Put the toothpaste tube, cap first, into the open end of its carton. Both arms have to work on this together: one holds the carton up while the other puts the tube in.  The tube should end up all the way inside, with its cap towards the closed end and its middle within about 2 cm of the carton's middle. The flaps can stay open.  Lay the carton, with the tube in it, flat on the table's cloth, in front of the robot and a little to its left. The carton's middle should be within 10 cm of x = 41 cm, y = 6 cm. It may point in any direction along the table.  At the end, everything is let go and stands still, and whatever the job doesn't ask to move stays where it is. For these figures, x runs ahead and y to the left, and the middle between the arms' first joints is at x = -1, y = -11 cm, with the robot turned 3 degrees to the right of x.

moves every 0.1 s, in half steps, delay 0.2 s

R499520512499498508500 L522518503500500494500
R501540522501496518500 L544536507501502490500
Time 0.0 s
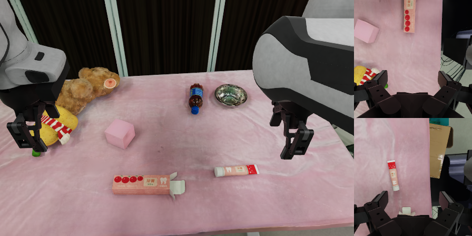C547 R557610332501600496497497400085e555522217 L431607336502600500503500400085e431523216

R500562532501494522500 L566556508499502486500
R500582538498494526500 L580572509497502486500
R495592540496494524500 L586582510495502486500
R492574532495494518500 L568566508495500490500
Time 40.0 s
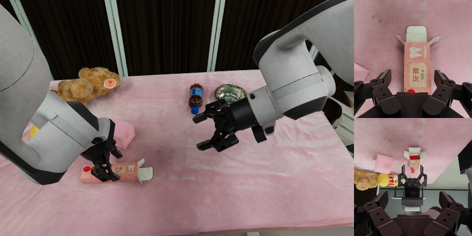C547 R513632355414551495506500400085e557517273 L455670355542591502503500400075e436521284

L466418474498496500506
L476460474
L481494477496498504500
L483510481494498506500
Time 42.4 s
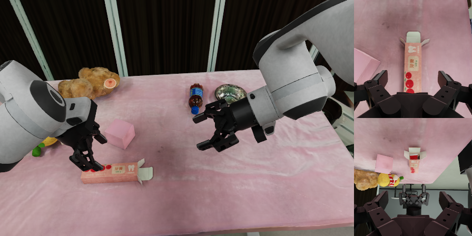C547 R513632355414551495506500400085e557517273 L448652352542591502506500400084e429515264

done
